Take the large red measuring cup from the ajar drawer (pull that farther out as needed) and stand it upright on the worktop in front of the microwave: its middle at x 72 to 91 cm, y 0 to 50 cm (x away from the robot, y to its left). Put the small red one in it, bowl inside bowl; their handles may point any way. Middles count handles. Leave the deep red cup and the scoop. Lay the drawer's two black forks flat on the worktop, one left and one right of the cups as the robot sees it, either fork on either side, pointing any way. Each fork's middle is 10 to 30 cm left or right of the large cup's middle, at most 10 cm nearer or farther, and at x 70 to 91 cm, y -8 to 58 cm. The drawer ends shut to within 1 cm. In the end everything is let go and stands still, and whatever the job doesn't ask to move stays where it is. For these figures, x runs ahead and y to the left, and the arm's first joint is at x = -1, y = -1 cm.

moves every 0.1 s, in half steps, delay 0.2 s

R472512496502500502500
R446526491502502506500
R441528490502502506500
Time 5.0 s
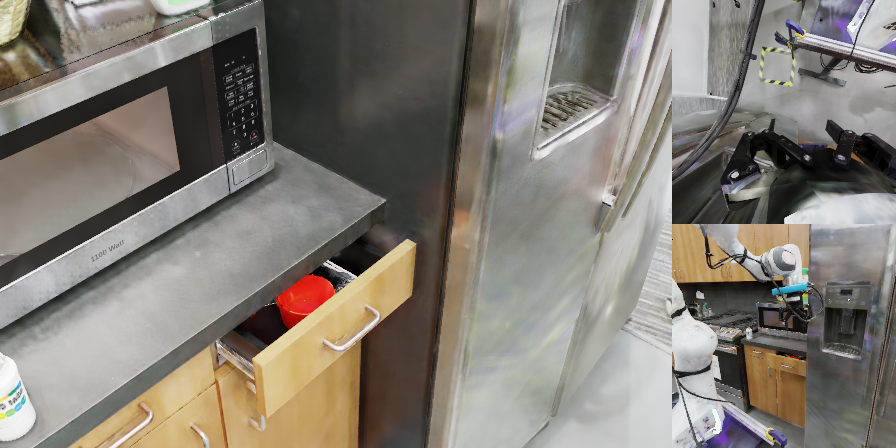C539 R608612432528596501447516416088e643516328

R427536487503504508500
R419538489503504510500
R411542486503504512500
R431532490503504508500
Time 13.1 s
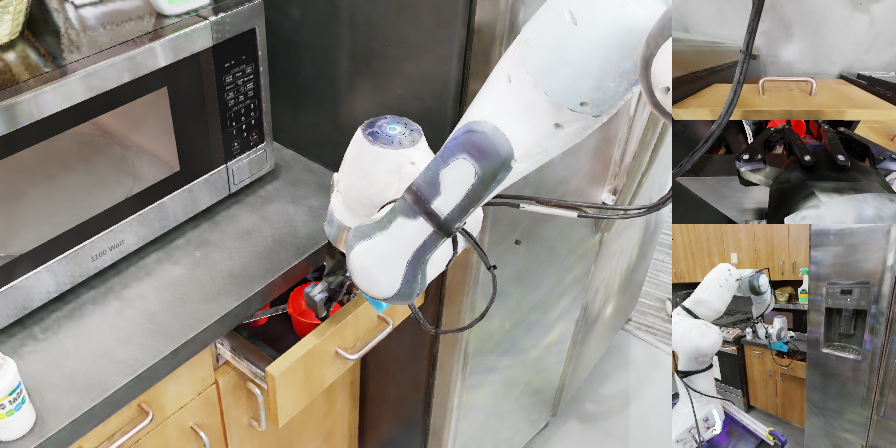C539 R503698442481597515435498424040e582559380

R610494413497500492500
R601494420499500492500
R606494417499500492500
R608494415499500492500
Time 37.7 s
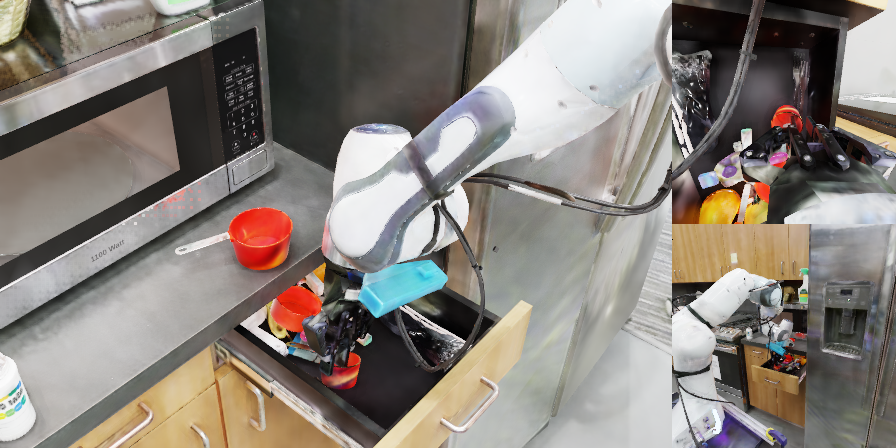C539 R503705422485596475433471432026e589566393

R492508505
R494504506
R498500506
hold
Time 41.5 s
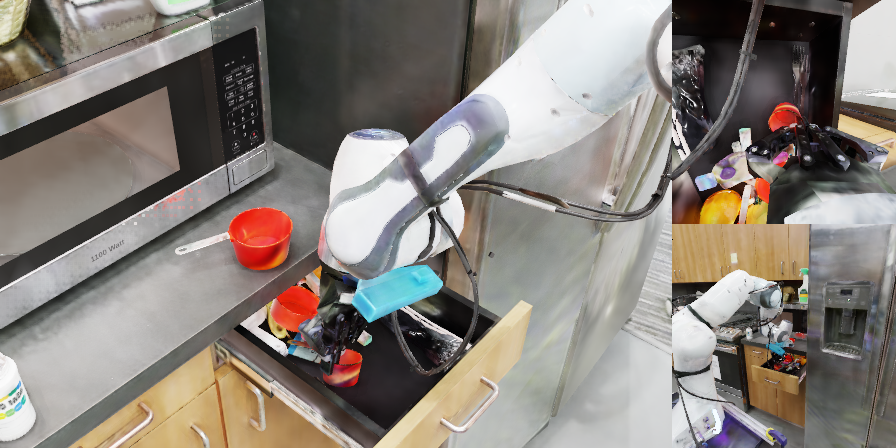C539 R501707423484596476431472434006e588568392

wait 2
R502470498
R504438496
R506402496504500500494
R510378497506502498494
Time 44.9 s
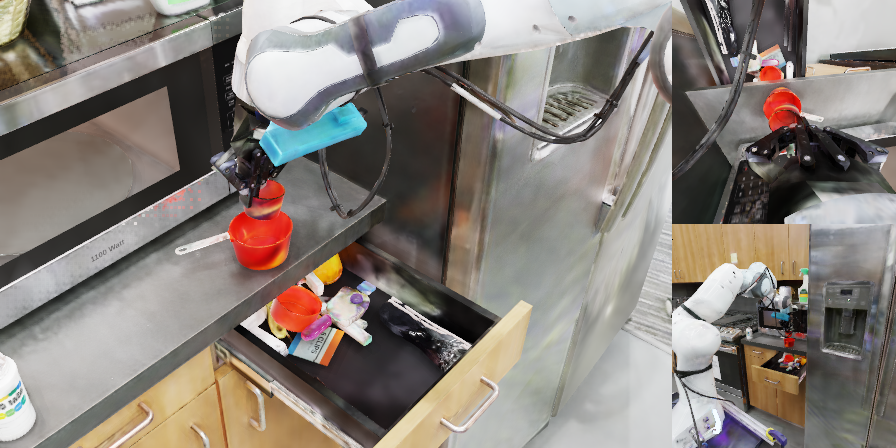C539 R473654452479598506428489431006e582560382

R495514514504500492494
R491510513504500494494
R489502513
R491494511
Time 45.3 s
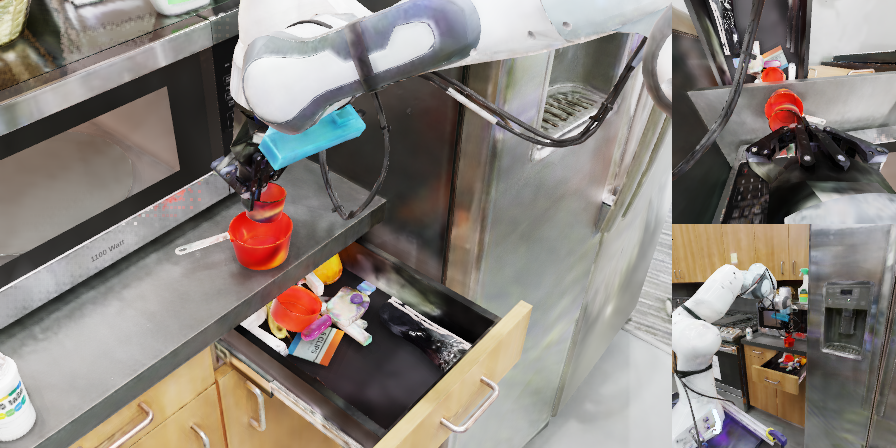C539 R474656452482598506429491431006e581562382

R496490508
R500492504
R502494500
R502498498
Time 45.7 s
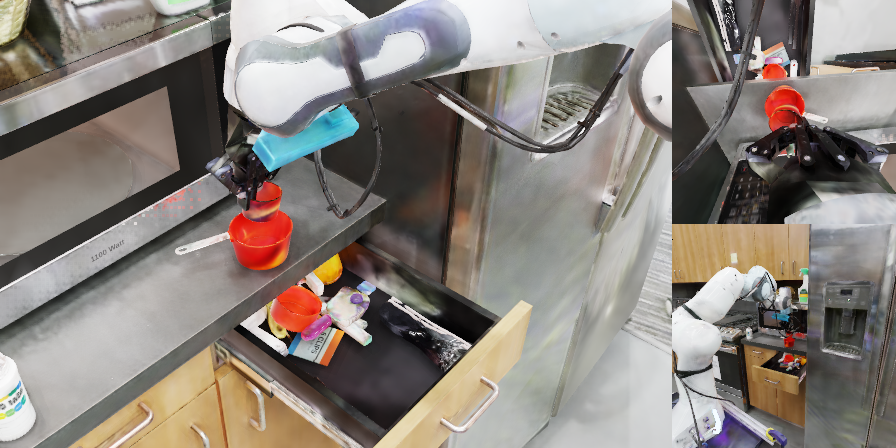C539 R472656454483598508429493430006e580564382

R504500496
R504502496
R504502496
R504500496
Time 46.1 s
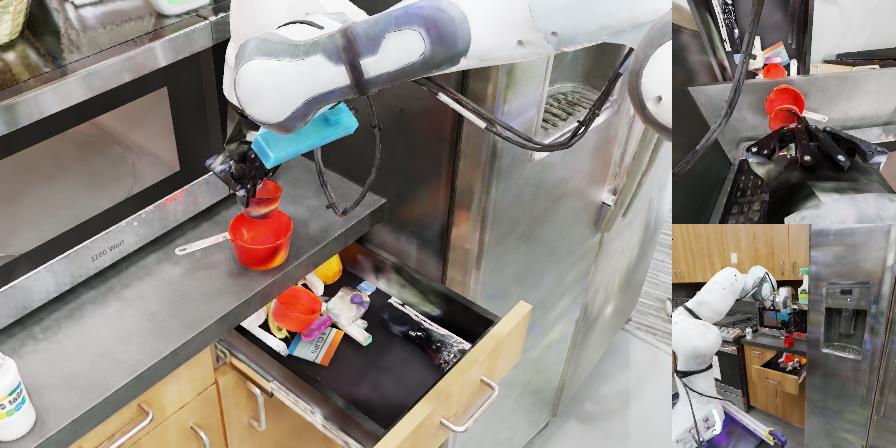C539 R472656454483598508428493431006e580564382

R504500496
R504500496
R502500496
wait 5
R502516500
R502534500
R502548502
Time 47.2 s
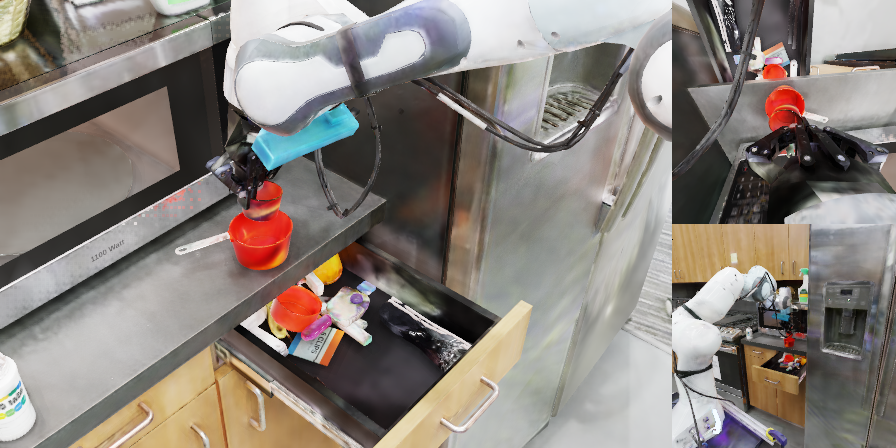C539 R472656454483598507428493431006e580564382

R498552506
R495546510
R491542513504502504494
R489536513504502504494
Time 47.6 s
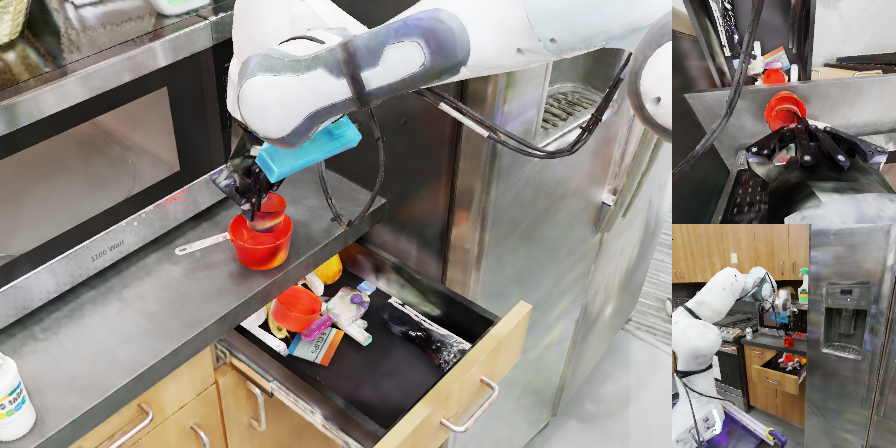C539 R474661452484599506428493431006e579565382

R489532513504500504494
R489532513
R489526513
R489526513
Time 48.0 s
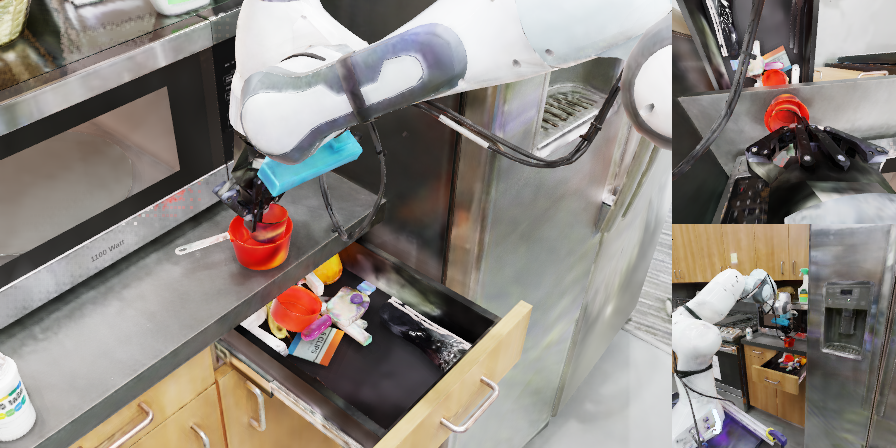C539 R474665452484599507428493431006e579566383

R489528513
R489528513
R489524513504500504514
R489518513504500504508
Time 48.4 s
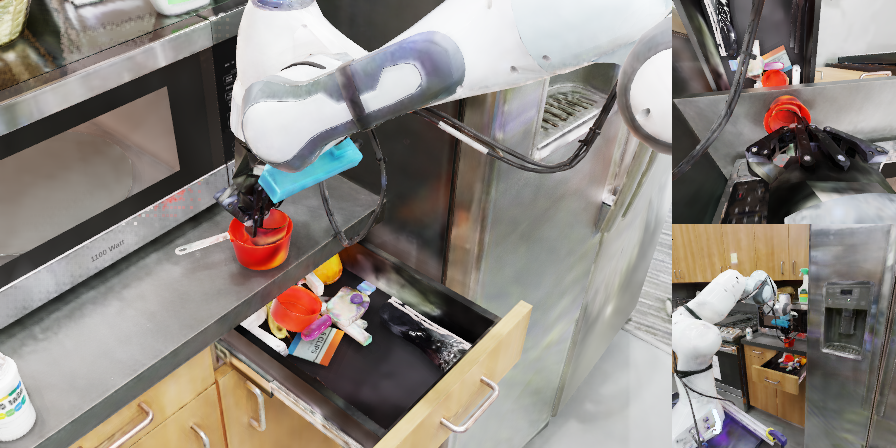C539 R474668452484598507428493431006e579567383

R489512513504500504507
R489510511
R489510511
R491512509
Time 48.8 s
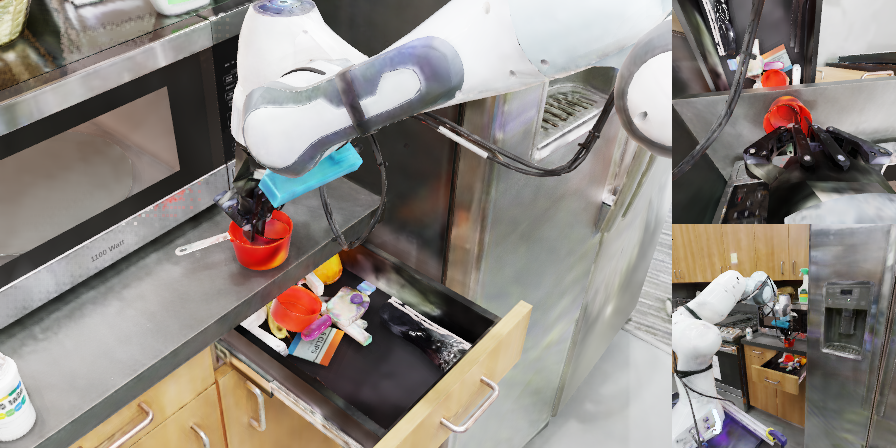C539 R474669452483598507428493431014e579568383

R494510508
R494506506
R494500504
R494496504
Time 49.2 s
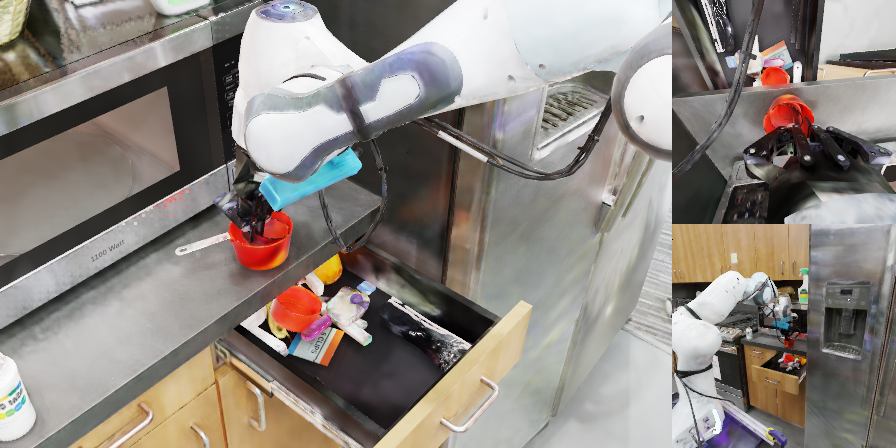C539 R473671453482598508428493431014e578569384

R496496502
hold
hold
hold
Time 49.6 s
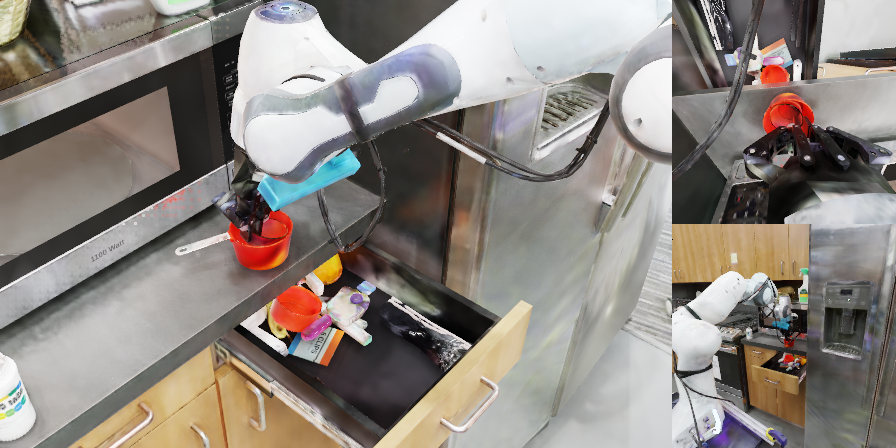C539 R473670454482598508428492431014e578569384

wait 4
R506468494
R513438489
R534424466500482498500
R560420442500464496500
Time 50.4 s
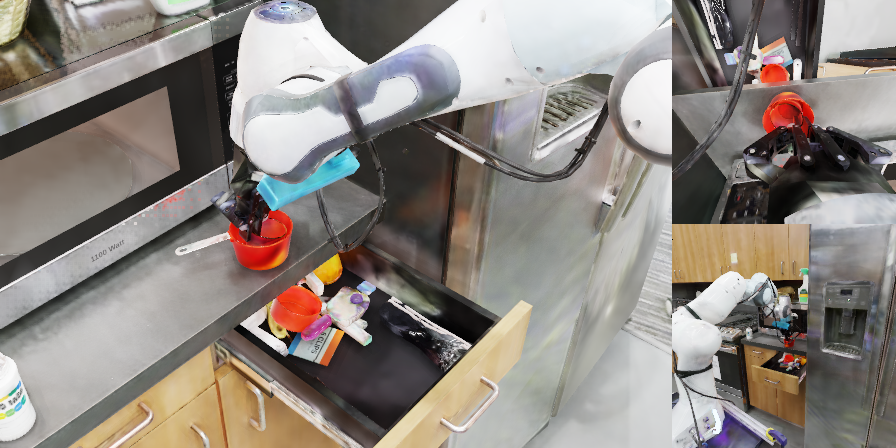C539 R472670454481598509428493431014e578569383

R590448410501438492500
R616476385501418490500
R626506378501406490500
R628526376503400492500
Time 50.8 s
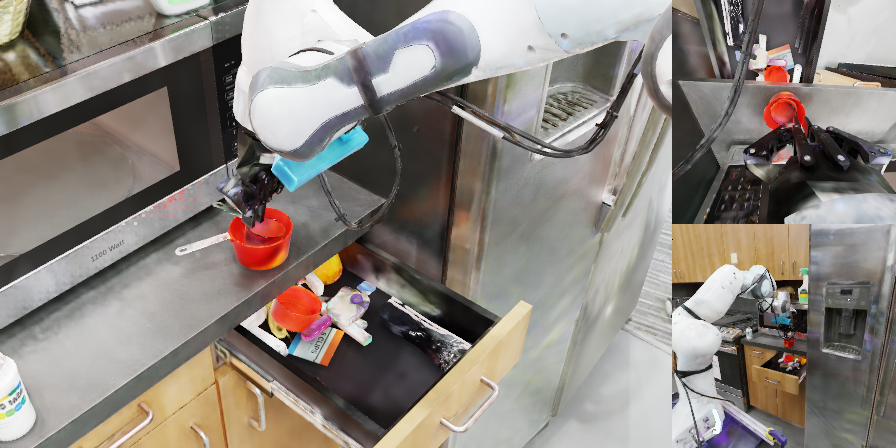C539 R476661449482598507442495419014e582560382

R620550381504398494500
R609568389506398494500
R595586400506402496508
R582596409506406498508
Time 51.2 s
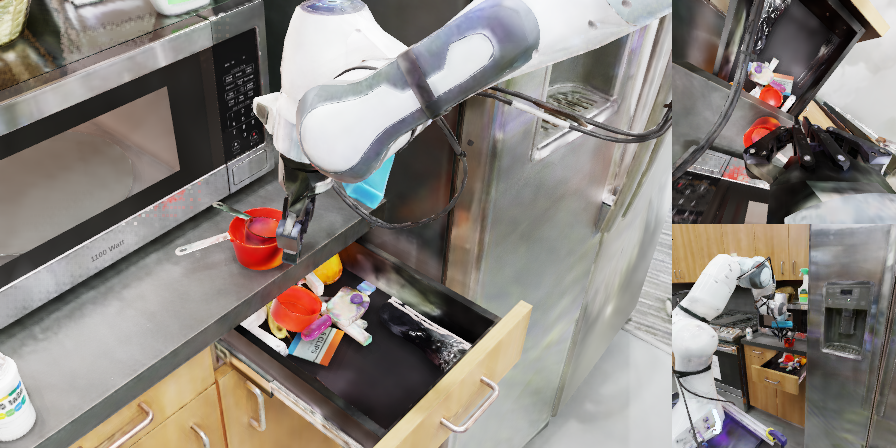C539 R490667435486599499487497401014e591549381

R571602418504408498509
R561608424504410500500
R548600433502418500505
R538592438502424502500
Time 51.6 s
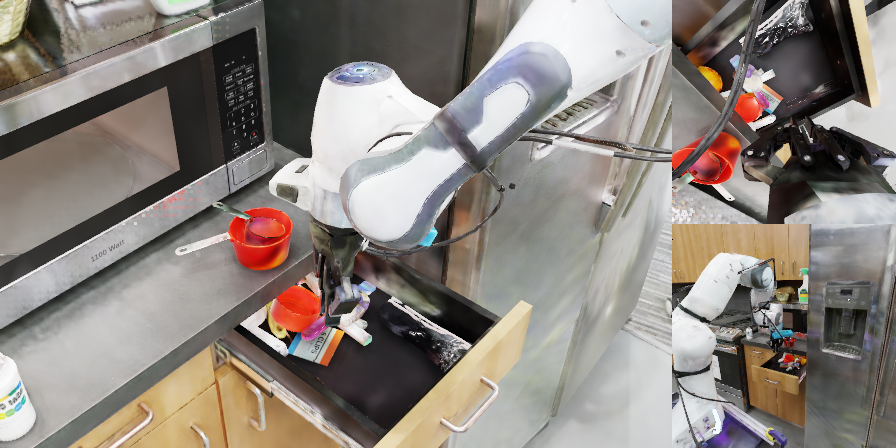C539 R503683423492600496534499406023e594549384

R521556455500448504500
R508524470500470506500
R501498484499486508500
R499486492499492508500
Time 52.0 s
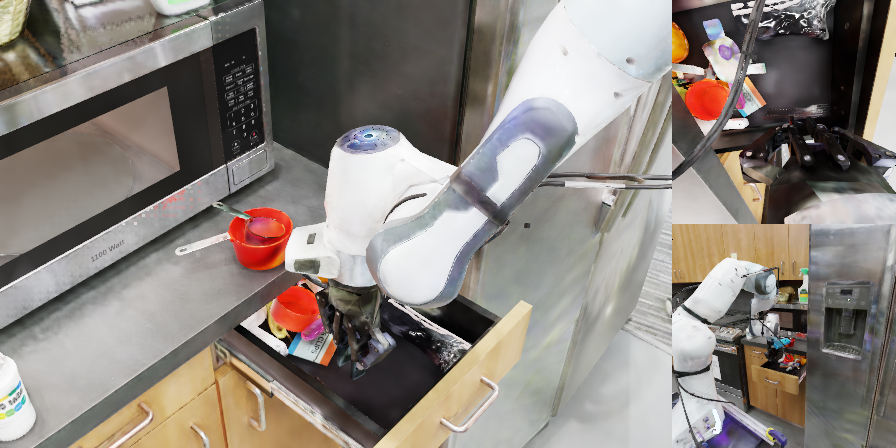C539 R509698415497600495563498422027e592554387

R499484492499494508500
R499486490500496506500
R503488490
R505490490
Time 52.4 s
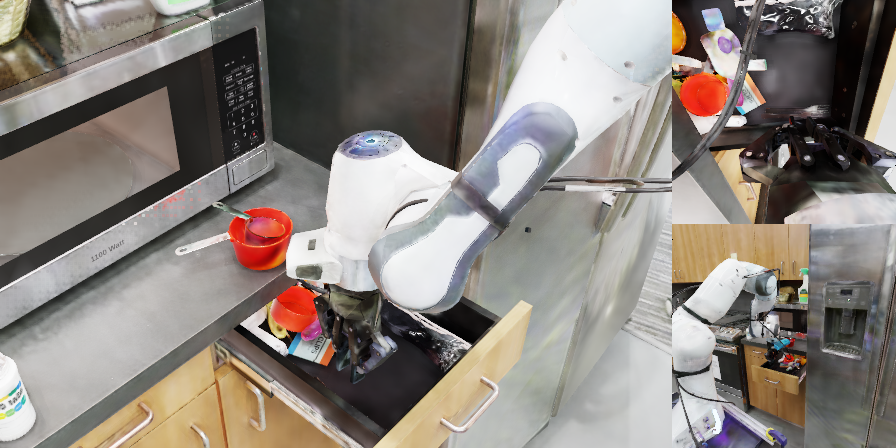C539 R508698415495600494566499425027e593555388

R506490492
R504492496
R504494500
R502498500
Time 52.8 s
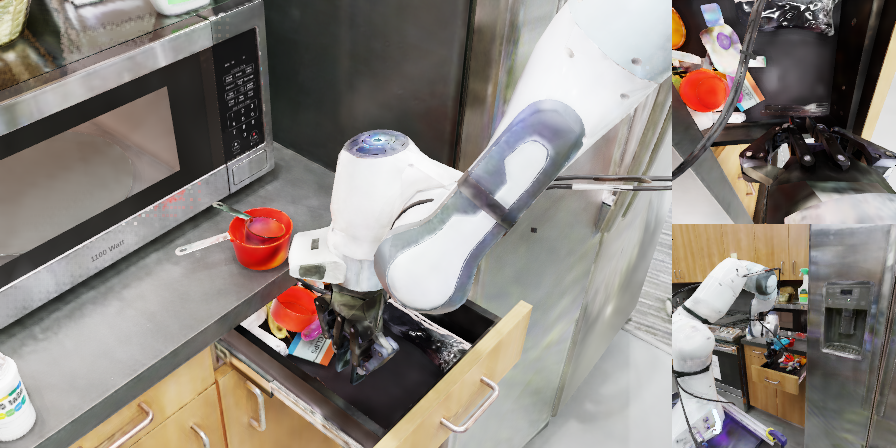C539 R508697414494600494567500426027e594554388

hold
hold
R498504502
R498502502
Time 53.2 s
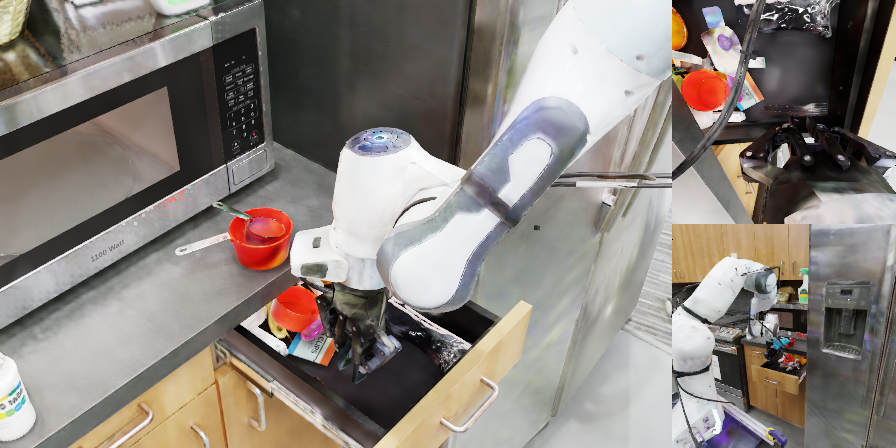C539 R509696414494600494567500426027e594553387

R498502502
R498502502
R498502502
R498502502
R498502502
R498502502
R498502502
R498502502
R498502502
R498524502502500496500
R498546504506498492500
R496572504511498489500
R490584501513496487500
R486572499511498491500
R482564501510498493500
R486554505510500493500
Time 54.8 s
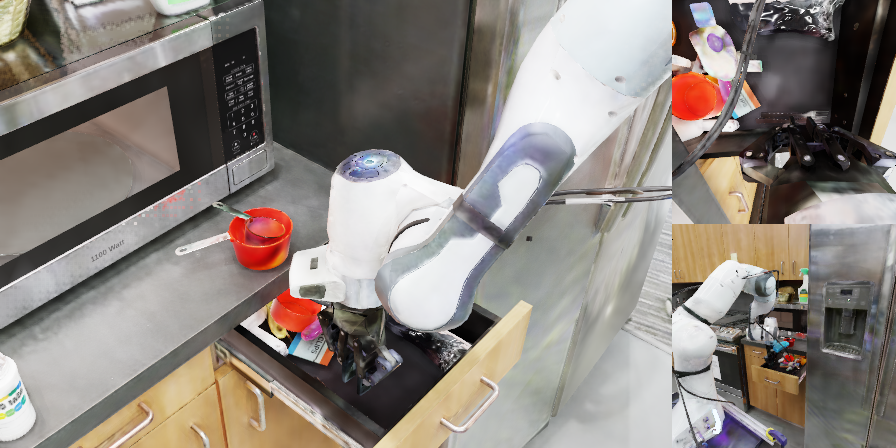C539 R511704414499600498568499427027e589557387

R487550509510500493500
R490536507508500495500
R490532505506500496500
R494528504
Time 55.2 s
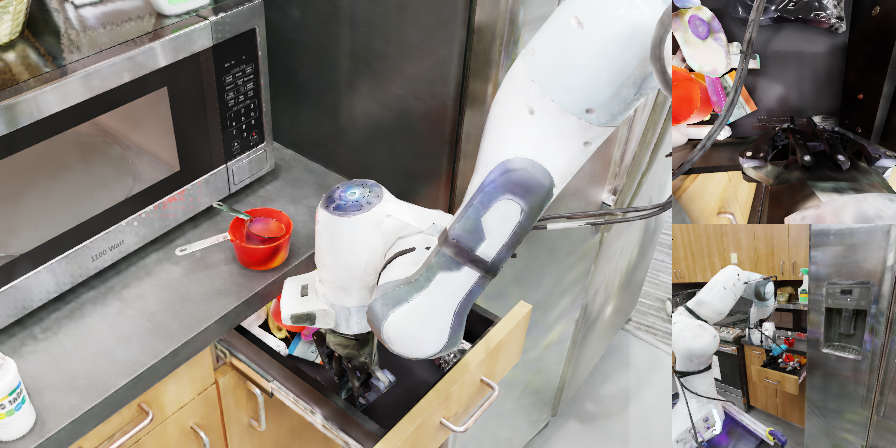C539 R510712414503600501569499427027e584562386

R496526504
R496528502
R494524500
R494524500
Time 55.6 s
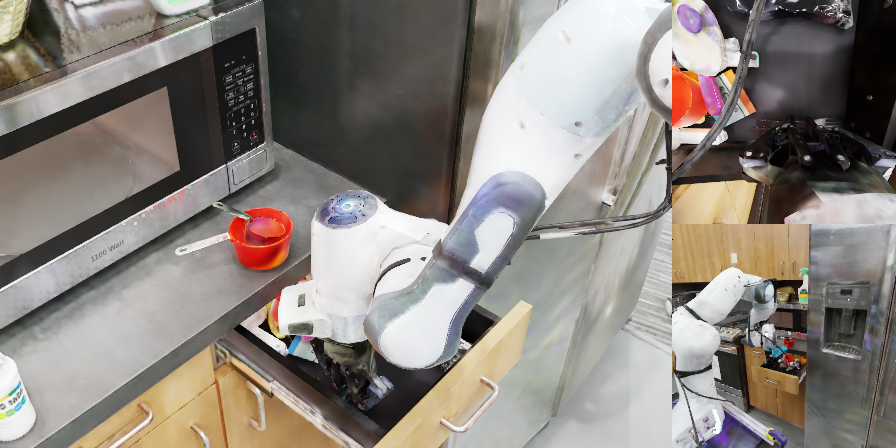C539 R510715414504600502569499427027e582565386

R494528498
R496530498
R496530498
R496530498
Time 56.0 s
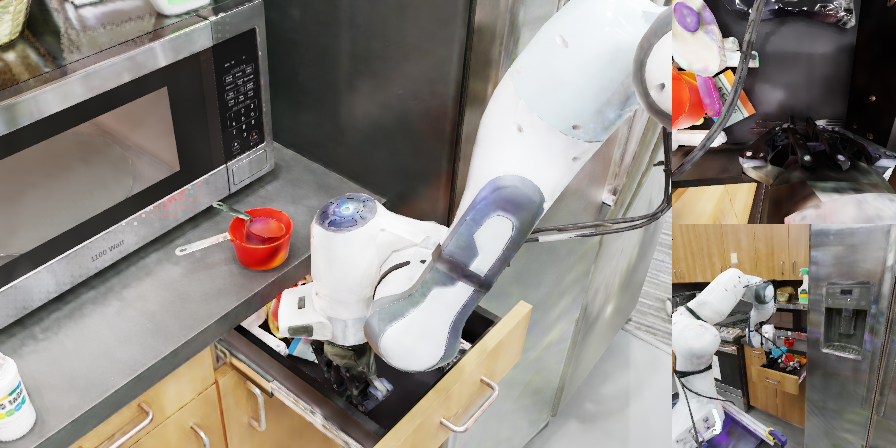C539 R510716414504600502569499427027e582566386

R496530498
R496530498
R496530498
R496530498
R496530498
R496530498
R504530502504498500500
R512530507504496498500
R519530509504492498500
R527530512504490496500
R533532514502484496500
R539530513502476496500
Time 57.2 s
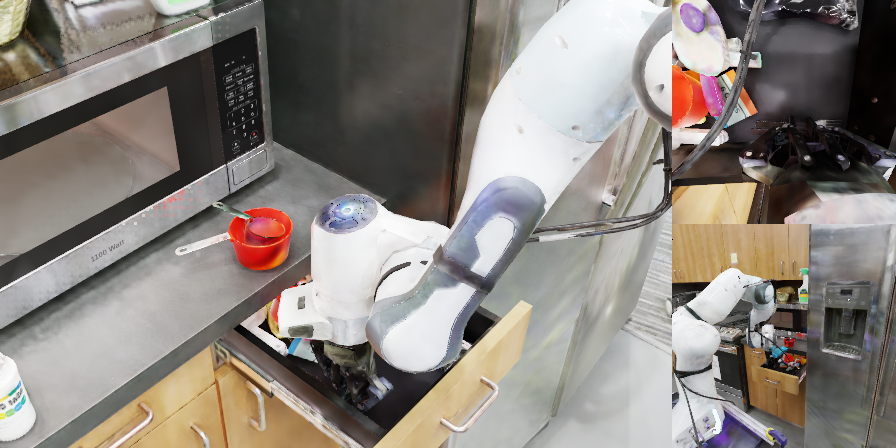C539 R509716415503600504570500429027e582566386

R545532513500472496500
R549532513500470496500
R553532511498468496500
R556532508498468496500
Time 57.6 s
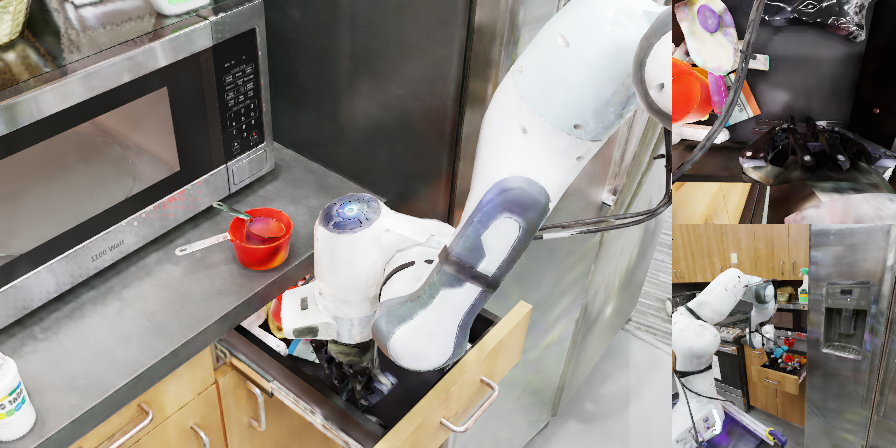C539 R510716417503600506576501435027e583565386

R556532504498468496500
R556532500496468496500
R556532498496468496500
R558532496496468496500
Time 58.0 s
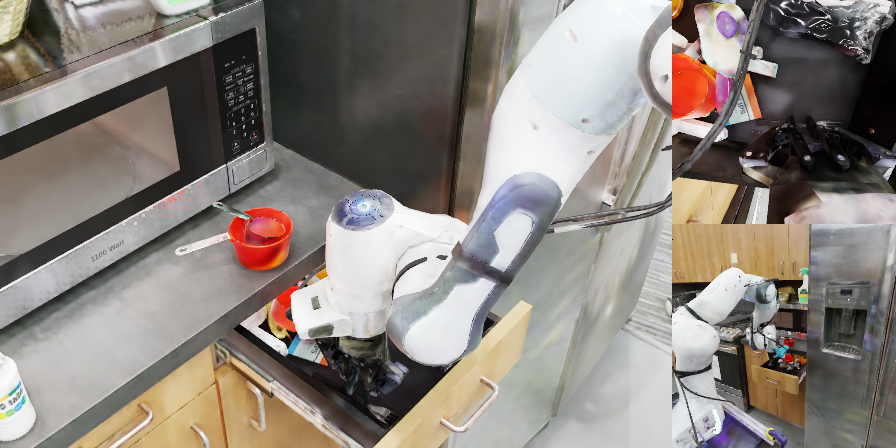C539 R513716420502600508584502446027e585565388

R551532491496476496500
R545532487494484496500
R537500486494490496500
R531466486494494496500
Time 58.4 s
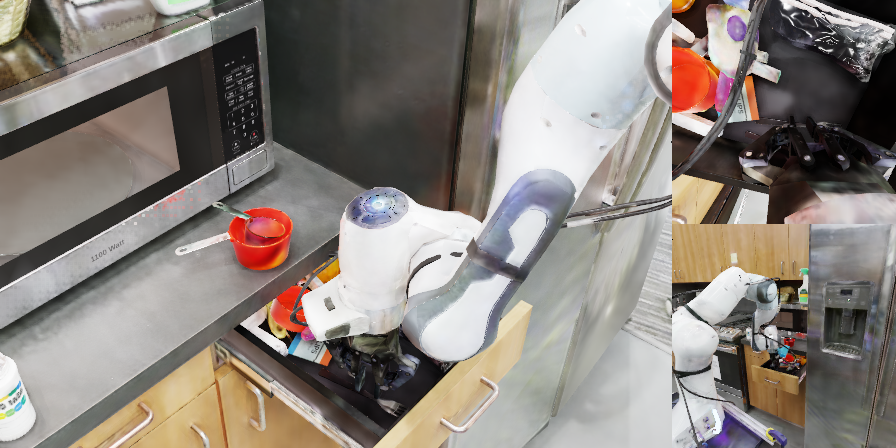C539 R516716422501600509590503457027e587564389

R525436488494494496500
R517406489496496496500
R511408487494526500500
R509422479490554505500
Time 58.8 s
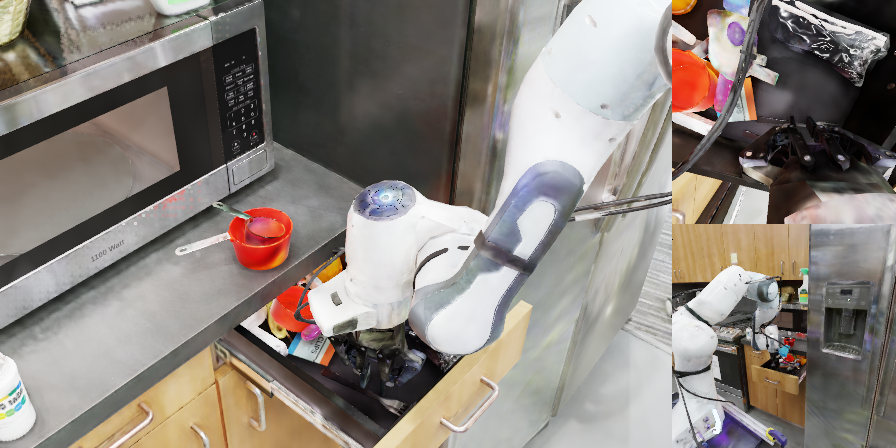C539 R517713423500600507591503459027e589562389

R512446473485586511500
R512464469483608515500
R506474468483620519505
R504478470483624521505
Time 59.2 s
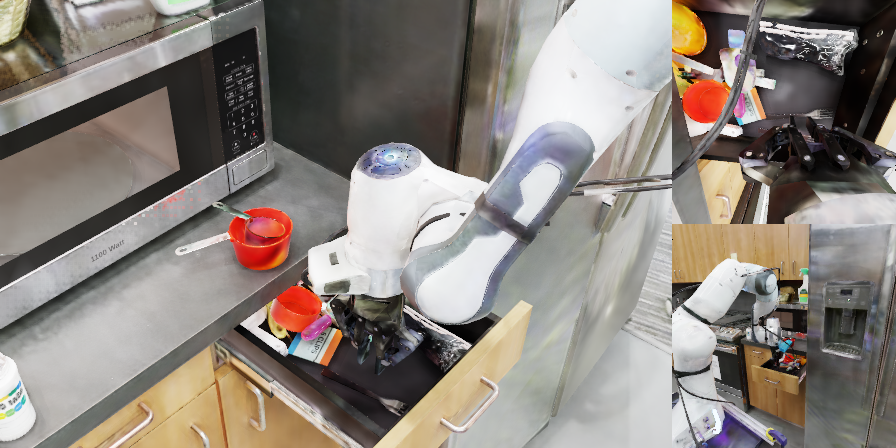C539 R516702423497600504576504435027e592555388

R504482474485626523505
R505486478487628521500
R507500480493628522500
R507514480499628522500
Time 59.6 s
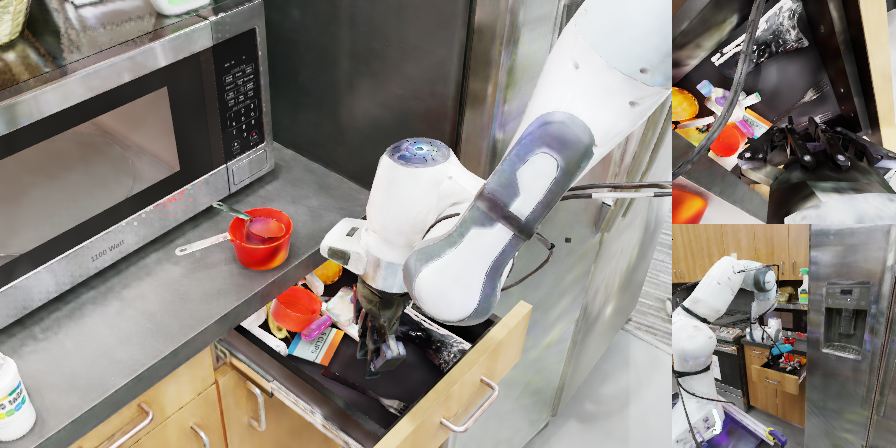C539 R515701420486599499522503402033e593553386

R507512480501590514500
R507504480502552506500
R507496488500524502500
R508492499500514500500
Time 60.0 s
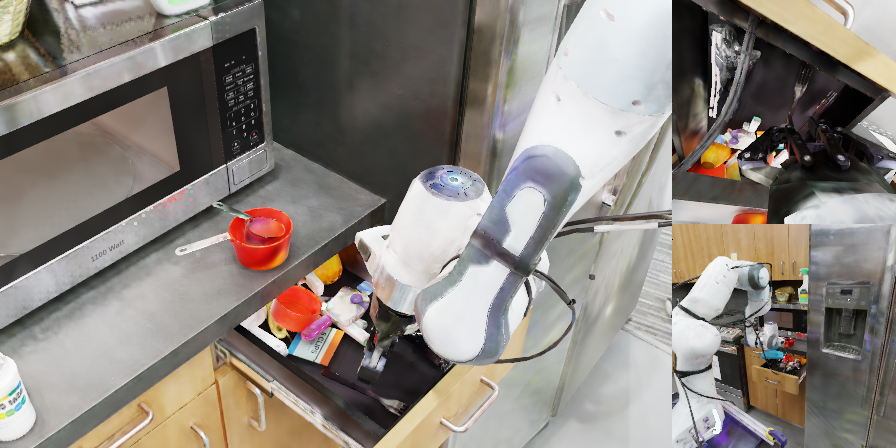C539 R515703419478597508467500406034e587552380

R512492501500508500500
R510492499
R506492492
R505494490
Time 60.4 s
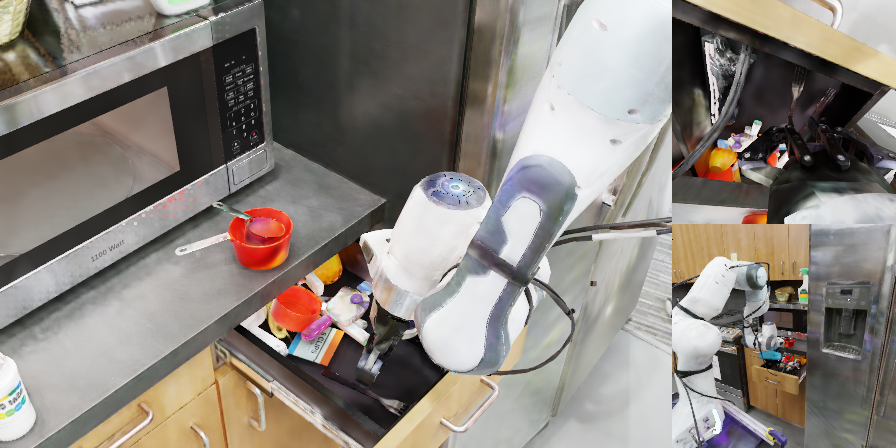C539 R515703419477597510460500408034e585552378

R503496492
R500498494
hold
hold
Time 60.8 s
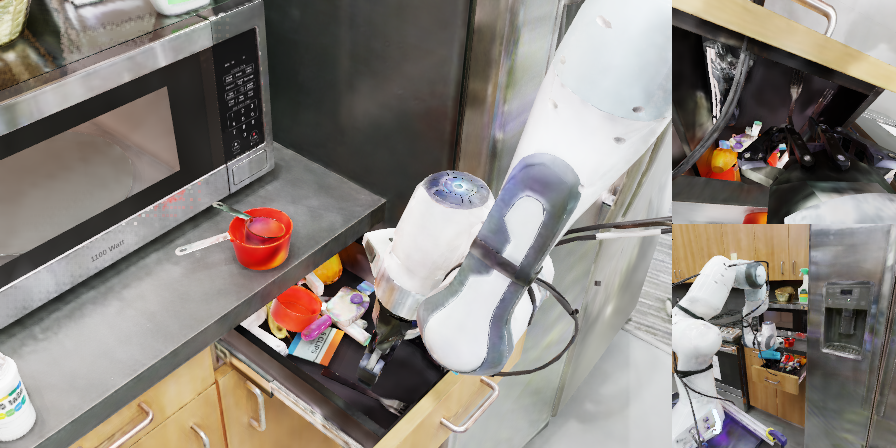C539 R516702418478597510459500409034e586551378

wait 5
R504524506
R509540511500496500500
R511552513
R507558510500494500500
R501556512500492500500
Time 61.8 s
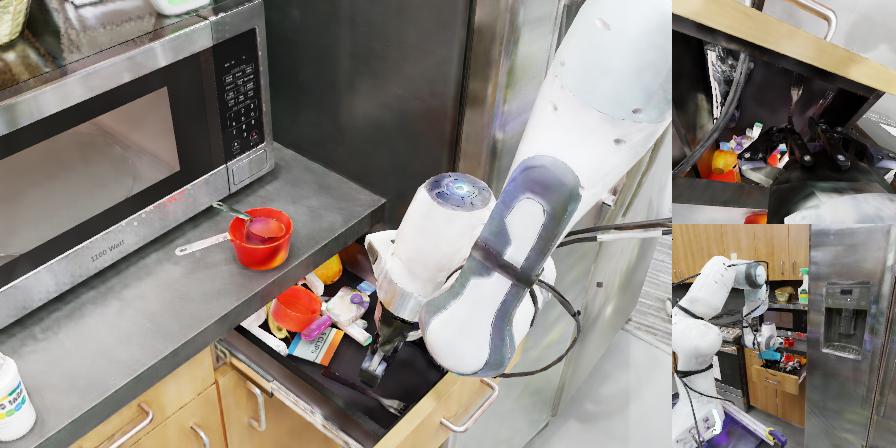C539 R517704418478597510458500409034e585552378

R495550514500492502500
R491542513500492502500
R491538513500494502500
R491534513500494502500
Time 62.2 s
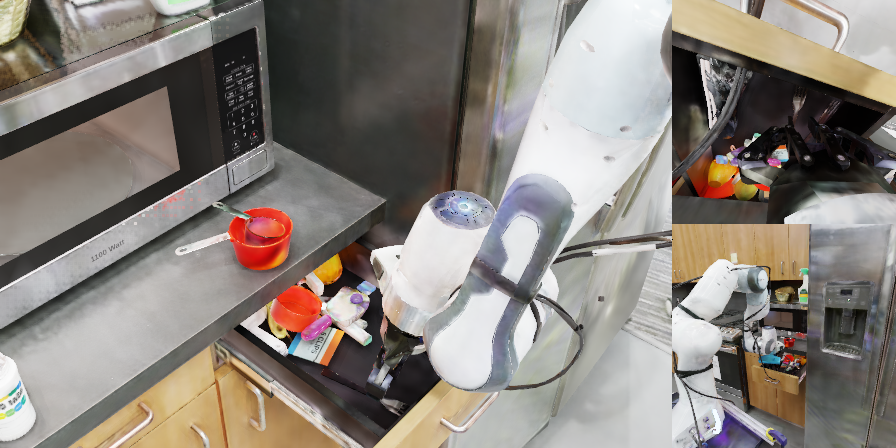C539 R519710418479597510459500409034e583556380

R491530513500492502500
R491528513502492502500
R491526511502494502500
R493526512500494502500
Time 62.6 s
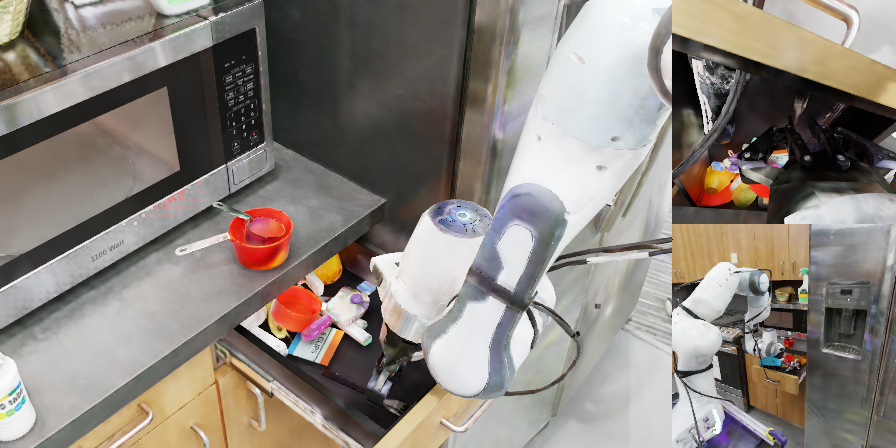C539 R519713418479597509459500409034e582558381

R493522510500494500500
R491518509500494500500
R491516511500494500500
R493514510500494500500
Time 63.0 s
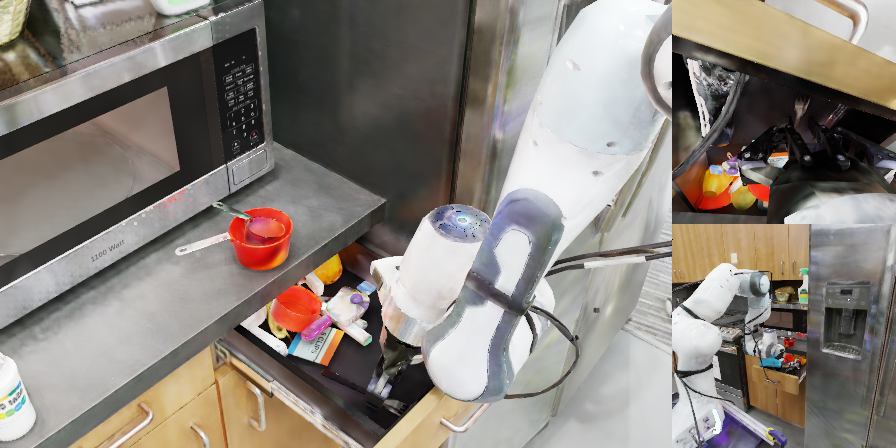C539 R519714418478597509459500409034e582560381

R493514510500494500500
R496514508500494500500
R498510506
R500506502
